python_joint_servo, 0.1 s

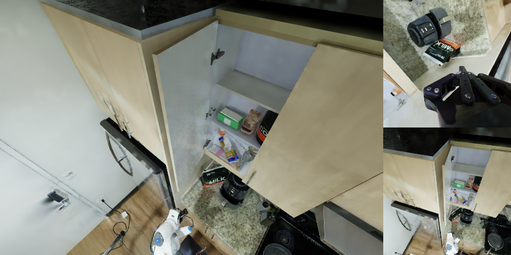R joints 26 -55 33 -130 -5 117 -15, 209 359 521, 71 12 -69, -67 41 -62, 0. Camera -8 93 1827, 49 46 -74, 69 -73 0
arm.servo_j([0.455, -0.961, 0.572, -2.266, -0.088, 2.034, -0.253])
arm.gripper.move(0.000)

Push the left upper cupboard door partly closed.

arm.servo_j([0.468, -0.940, 0.630, -2.218, -0.171, 2.111, -0.359])
